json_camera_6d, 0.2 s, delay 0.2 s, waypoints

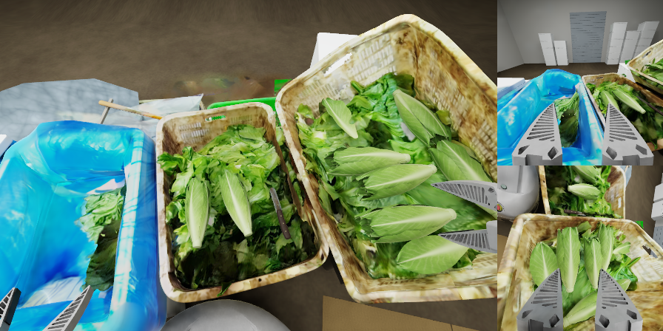R 392 89 451, -8 4 100, -12 -99 3, 90. L -359 235 410, -3 -55 84, 100 -1 3, 119. Camera 1046, 1 -55 -84
{"right": {"position": [0.392, 0.089, 0.451], "rotation": [-0.989, 0.120, -0.086, -0.123, -0.992, 0.034], "gripper": 0.090}, "left": {"position": [-0.359, 0.235, 0.410], "rotation": [0.011, -0.837, -0.548, 0.999, -0.009, 0.034], "gripper": 0.119}}

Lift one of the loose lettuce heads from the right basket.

{"right": {"position": [0.386, 0.117, 0.482], "rotation": [-0.988, 0.125, -0.090, -0.136, -0.982, 0.133], "gripper": 0.082}, "left": {"position": [-0.359, 0.235, 0.410], "rotation": [0.011, -0.837, -0.548, 0.999, -0.009, 0.034], "gripper": 0.119}}
